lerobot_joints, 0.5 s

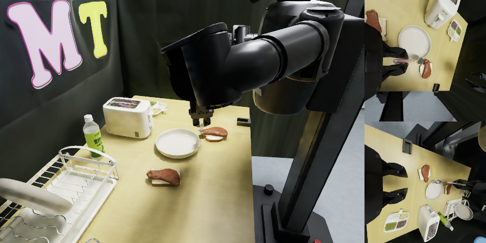R joints 46 -52 -40 -123 -6 -6 77, 271 -327 212, 17 58 -80, 97 5 24, 37. L joints 87 124 68 -136 85 42 7, 273 35 172, 4 -54 -84, -97 -23 10, 13. Camera 171 805 662, 20 -83 -52, -97 -23 0
{"right_j1.pos": 46.3, "right_j2.pos": -51.8, "right_j3.pos": -39.8, "right_j4.pos": -123.4, "right_j5.pos": -6.2, "right_j6.pos": -6.4, "right_j7.pos": 76.6, "right_grip.pos": 40, "left_j1.pos": 87.1, "left_j2.pos": 124.1, "left_j3.pos": 68.1, "left_j4.pos": -135.5, "left_j5.pos": 84.6, "left_j6.pos": 42.4, "left_j7.pos": 6.9, "left_grip.pos": 14}

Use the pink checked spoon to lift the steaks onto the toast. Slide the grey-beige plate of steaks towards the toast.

{"right_j1.pos": 46.3, "right_j2.pos": -51.8, "right_j3.pos": -39.8, "right_j4.pos": -123.4, "right_j5.pos": -6.2, "right_j6.pos": -6.4, "right_j7.pos": 76.6, "right_grip.pos": 40, "left_j1.pos": 89.3, "left_j2.pos": 120.5, "left_j3.pos": 66.0, "left_j4.pos": -131.5, "left_j5.pos": 74.9, "left_j6.pos": 36.4, "left_j7.pos": -2.1, "left_grip.pos": 0}
